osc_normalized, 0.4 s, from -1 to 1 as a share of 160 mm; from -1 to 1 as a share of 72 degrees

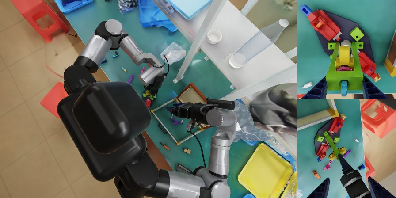R 295 -72 282, -32 52 -79, -87 16 46, 54. L 277 105 136, 0 0 -100, 1 -100 0, 46. Camera 118 -109 1044, 13 19 -97, 81 -58 0

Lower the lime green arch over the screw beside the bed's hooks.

[0.000, 0.000, 0.000, 0.000, 0.000, 0.000, -0.05, -0.002, -0.009, -0.017, 0.000, -0.001, 0.109, 0.17]
